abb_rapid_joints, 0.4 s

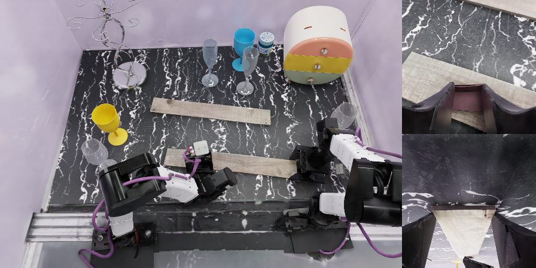R joints -11 73 30 -47 -10 91, 172 -275 12, 3 15 -99, -98 20 0, 69. L joints -72 104 40 5 -72 -57, 241 60 34, 95 16 -27, 16 -99 -1, 36. Camera -174 47 962, 47 -1 -88, -8 -100 -3
T_ROB_R: MoveAbsJ [-11.0,72.7,29.6,-46.9,-9.7,90.9], vmax, fine, tool0;
T_ROB_R: g_MoveTo 68.7;
T_ROB_L: MoveAbsJ [-72.1,104.3,40.2,4.7,-72.3,-57.3], vmax, fine, tool0;
T_ROB_L: g_MoveTo 35.6;

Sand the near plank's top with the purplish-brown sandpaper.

T_ROB_R: MoveAbsJ [-10.6,73.9,28.0,-44.2,-8.7,92.3], vmax, fine, tool0;
T_ROB_R: g_MoveTo 50.0;
T_ROB_L: MoveAbsJ [-76.4,111.1,52.8,-2.2,-67.7,-63.3], vmax, fine, tool0;
T_ROB_L: g_MoveTo 0.0;
